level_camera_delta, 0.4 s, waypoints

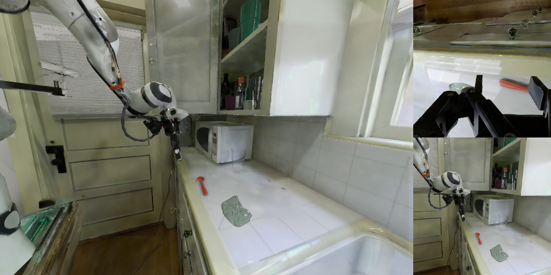R -117 197 530, 26 88 -39, -13 44 89, 58. Camera 353, 0 19 98, 100 -1 0

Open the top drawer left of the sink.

R438658456454480482501
